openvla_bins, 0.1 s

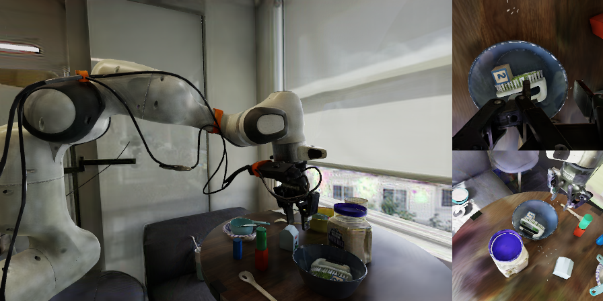R 192 195 589, 12 99 5, -47 2 88, 50. Camera 397, -2 -100 -6

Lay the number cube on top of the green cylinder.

136 135 124 127 121 129 146
